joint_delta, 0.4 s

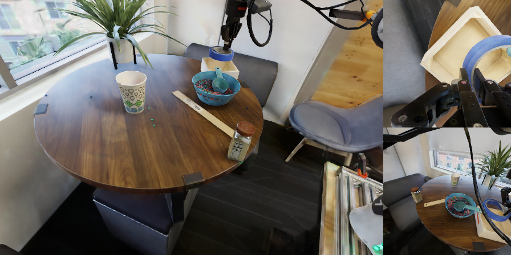R joints -10 37 -18 -61 11 97 -21, 683 -261 132, 0 1 -100, 10 100 1, 13. Camera 414 514 400, 33 -67 -67, -85 -52 10

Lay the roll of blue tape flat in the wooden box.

R483540501554501485488487
